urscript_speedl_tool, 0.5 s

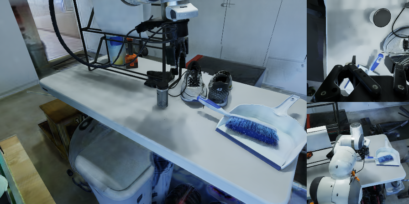R 83 281 644, 9 99 -9, 47 4 88, 69. Camera 476, -1 54 84, 100 3 0

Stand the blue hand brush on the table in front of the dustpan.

speedl(in_tool([-0.123, 0.075, 0.074, 0.16, -0.17, 0.35]), a=5)
rq_move(74)
